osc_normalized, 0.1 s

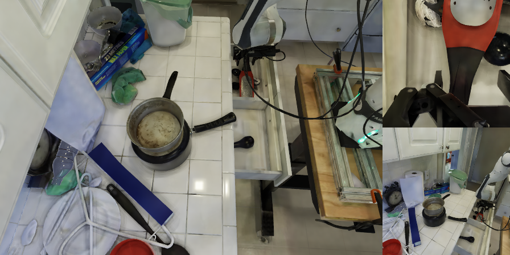R 331 -380 -132, 1 -1 -100, 99 14 1, 70. Camera 526 433 755, 3 -46 -89, -100 -7 0

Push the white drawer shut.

[-0.008, 0.004, 0.110, -0.002, -0.001, 0.005, -0.61]
